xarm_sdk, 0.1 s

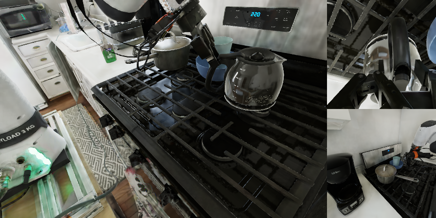R 519 -223 161, 28 -43 -86, 83 56 0, 50. Camera 130 -511 367, 43 66 -62, 78 -62 -13
arm.set_servo_cartesian([518.6, -222.8, 161.2, -179.8, 30.9, 123.9])
arm.set_gripper_position(488)

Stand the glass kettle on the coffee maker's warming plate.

arm.set_servo_cartesian([533.2, -236.4, 144.4, -179.8, 31.7, 123.4])
arm.set_gripper_position(481)
